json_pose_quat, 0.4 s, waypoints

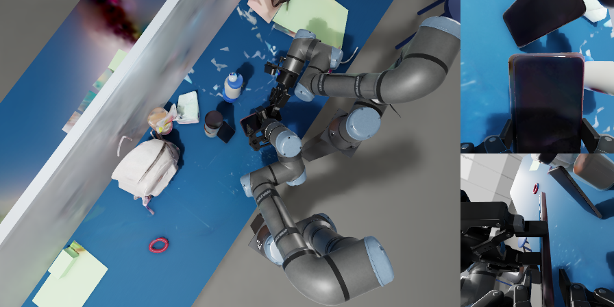R 312 -137 150, -18 92 -35, 44 -24 -87, 36. L 330 -85 144, 43 -25 -87, 76 -43 50, 78. Camera 268 218 1452, 7 -9 -99, -82 -57 0
{"right": {"position": [0.312, -0.137, 0.150], "rotation": [0.568, -0.786, -0.235, -0.058], "gripper": 0.036}, "left": {"position": [0.330, -0.085, 0.144], "rotation": [0.223, 0.836, 0.486, 0.126], "gripper": 0.078}}

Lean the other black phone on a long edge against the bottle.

{"right": {"position": [0.311, -0.135, 0.150], "rotation": [0.566, -0.787, -0.239, -0.057], "gripper": 0.000}, "left": {"gripper": 0.065}}
